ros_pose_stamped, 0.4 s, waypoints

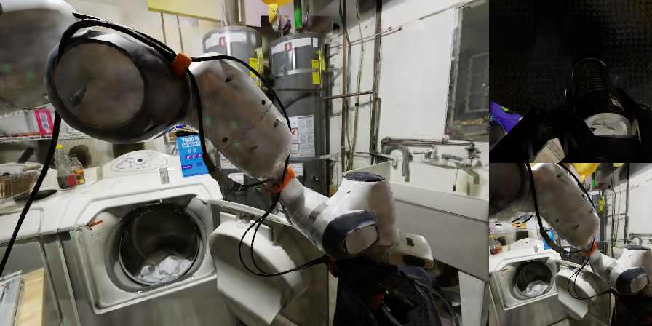R 672 -393 -179, 20 -11 -97, 52 85 1, 42. Camera 185 -467 256, 68 71 -16, 71 -70 -7
pose: {position: {x: 0.6721, y: -0.3933, z: -0.1787}, orientation: {x: 0.268, y: 0.957, z: -0.025, w: 0.111}}
gripper: {position: 0.0416}

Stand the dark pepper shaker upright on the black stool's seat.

pose: {position: {x: 0.6751, y: -0.3985, z: -0.2005}, orientation: {x: 0.262, y: 0.958, z: -0.032, w: 0.110}}
gripper: {position: 0.0019}
